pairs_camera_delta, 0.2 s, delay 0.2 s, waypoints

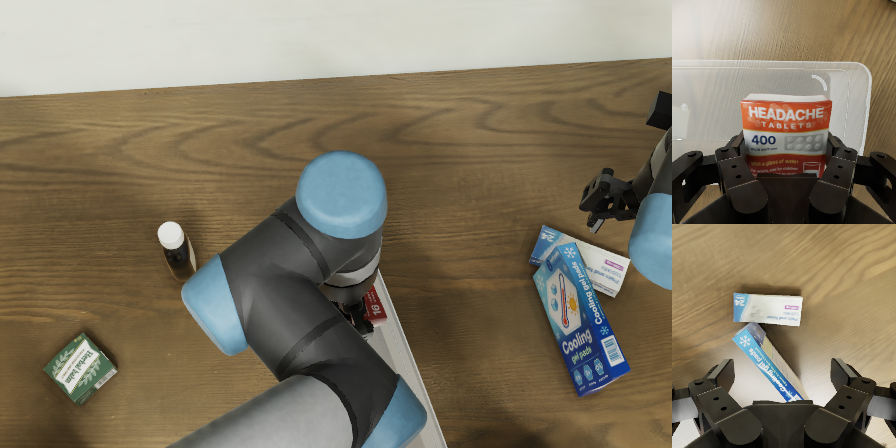R 333 14 918, 0 41 91, 94 32 -15, 85. L 6 90 956, 0 41 91, -32 -86 39, 62. Camera 1038, 0 -41 -91

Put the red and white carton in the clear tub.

R: position x=+0 y=+0 z=+0 rotation rx=+0.0 ry=-0.1 rz=-0.2 | L: position x=-1 y=+13 z=+26 rotation rx=-0.1 ry=-0.4 rz=-0.6 grip=-1
